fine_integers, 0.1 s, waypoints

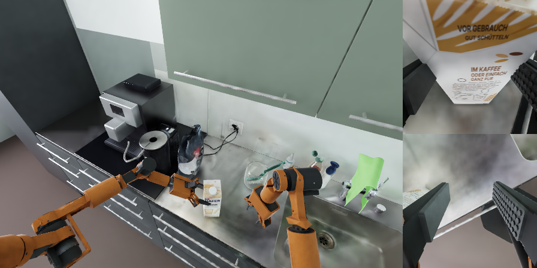R 398 -194 388, 21 -2 -98, -86 -48 -17, 48. L 519 -25 310, 2 -82 -57, -100 -3 0, 65. Base. Camera 55 0 1098, 75 1 -66, 1 -100 0
39800,-19370,38754,-26126,15576,-2917,4769,51940,-2545,30988,16712,-16227,8697,6488,0,0,0

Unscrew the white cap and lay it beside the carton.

41760,-15351,40254,-25314,16382,-2815,4862,51938,-2528,30987,16666,-16334,8584,2424,-2,-2,-12
